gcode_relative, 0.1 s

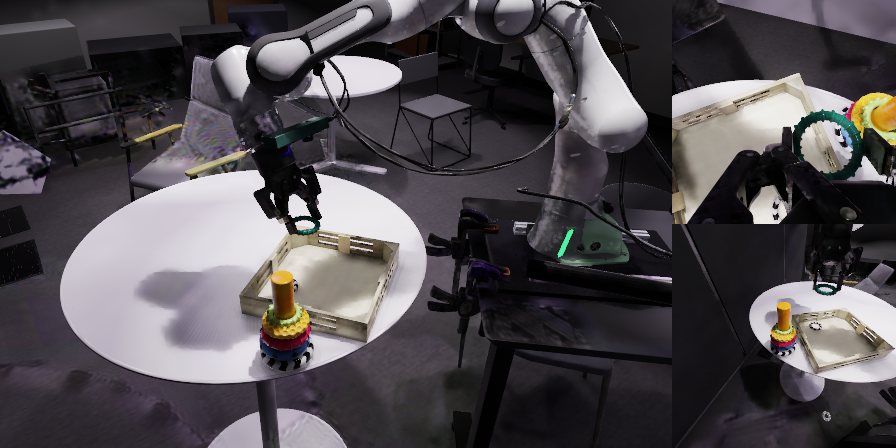R 570 255 230, -47 31 -83, 55 84 0, 64. Camera 405 1069 741, 11 -84 -53, -99 -13 0

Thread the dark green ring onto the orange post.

G91 G1 X0.8 Y21.5 Z-0.2 A0.1 B0.3 C-1.0 S44.2
